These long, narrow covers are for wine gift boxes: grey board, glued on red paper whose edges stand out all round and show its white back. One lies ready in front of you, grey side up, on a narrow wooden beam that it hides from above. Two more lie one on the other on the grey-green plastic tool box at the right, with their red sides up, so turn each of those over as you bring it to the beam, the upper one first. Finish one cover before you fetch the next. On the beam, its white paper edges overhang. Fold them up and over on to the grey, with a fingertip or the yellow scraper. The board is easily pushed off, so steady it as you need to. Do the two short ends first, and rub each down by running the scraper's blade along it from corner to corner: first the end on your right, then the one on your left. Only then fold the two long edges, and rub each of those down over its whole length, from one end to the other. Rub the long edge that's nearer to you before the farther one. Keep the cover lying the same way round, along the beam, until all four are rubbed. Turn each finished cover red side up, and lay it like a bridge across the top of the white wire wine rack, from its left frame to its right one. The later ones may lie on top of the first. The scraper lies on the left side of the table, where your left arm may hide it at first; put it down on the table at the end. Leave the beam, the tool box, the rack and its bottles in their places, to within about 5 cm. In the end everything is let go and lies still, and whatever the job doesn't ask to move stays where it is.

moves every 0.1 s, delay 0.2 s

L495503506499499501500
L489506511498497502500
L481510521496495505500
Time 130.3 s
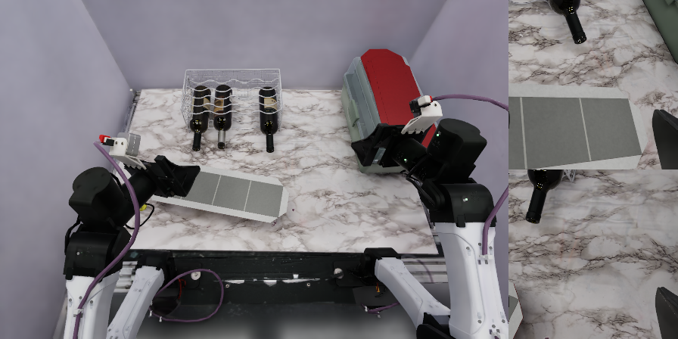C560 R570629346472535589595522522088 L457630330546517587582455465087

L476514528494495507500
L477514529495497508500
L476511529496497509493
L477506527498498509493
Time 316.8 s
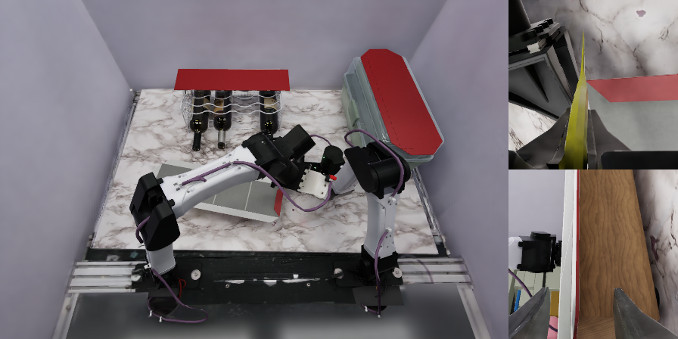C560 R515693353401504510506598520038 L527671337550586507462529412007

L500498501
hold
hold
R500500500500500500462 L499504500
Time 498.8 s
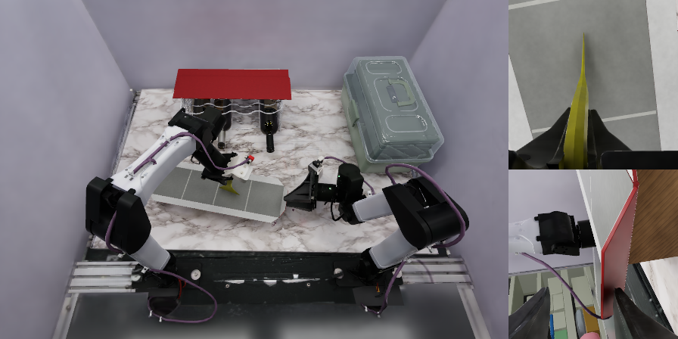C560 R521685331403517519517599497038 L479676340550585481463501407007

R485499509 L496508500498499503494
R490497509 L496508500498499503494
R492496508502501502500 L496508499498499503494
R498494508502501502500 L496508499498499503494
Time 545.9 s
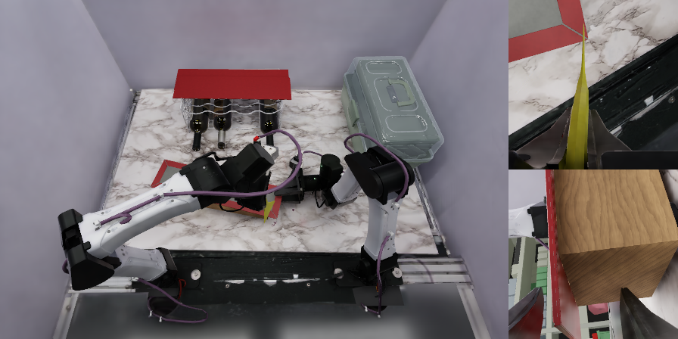C560 R516694339400509498509600497046 L505662318546583532584470455007

hold
R500503501
R500503501
R500503501
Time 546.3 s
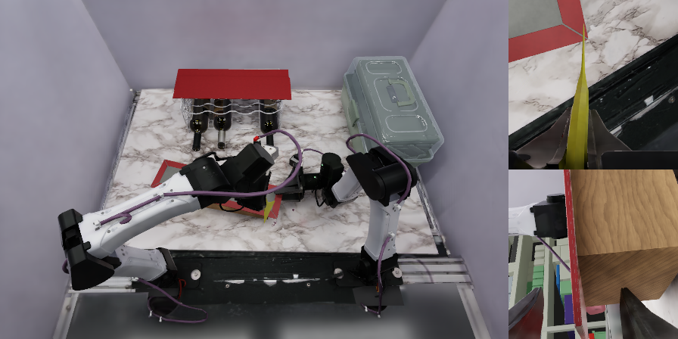C560 R515693339400508498508600499046 L505662318546583532584470455007

R500502501
R500502501
R500502501
R500502501
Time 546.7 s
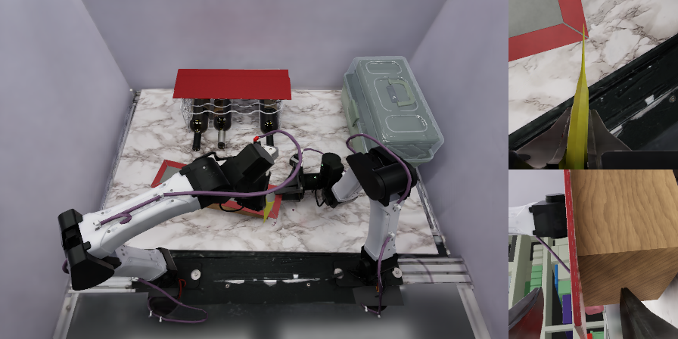C560 R515693339400508498508600499046 L505662318546583532584470455007

hold
hold
hold
R500501500499500500460
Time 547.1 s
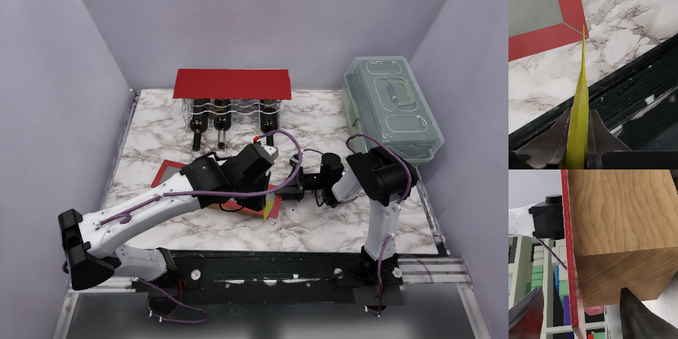C560 R515694339400509499509600499046 L505662318546583532584470455007

R500501500499500500460
R500501500499500500465
R501502499499500500494
R501503499
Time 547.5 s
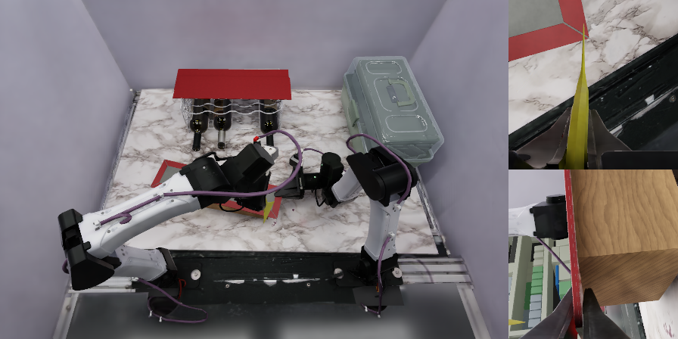C560 R515693339400508498508600499004 L505662318546583532584470455007

R501503499
R501503499
R500503499
R500503499
R500502499
R501502499
R501498499499500501496
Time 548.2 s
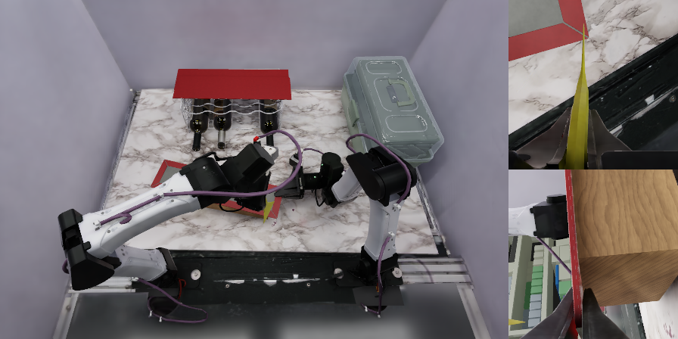C560 R515693339400508498508600499004 L505662318546583532584470455007

R501495499499500502496
R501488499500498504496
R502481499501496506496
R502482500501494505496
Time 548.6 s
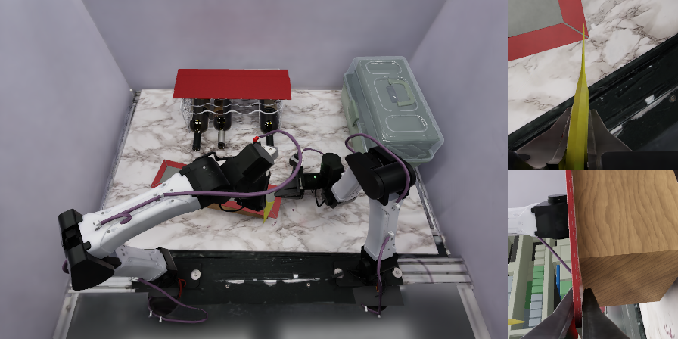C560 R515693339400507498507600499004 L505662318546583532584470455007

R502484500501492504497
R502487500501492503497
R502489499502493503497
R502492497501494502497
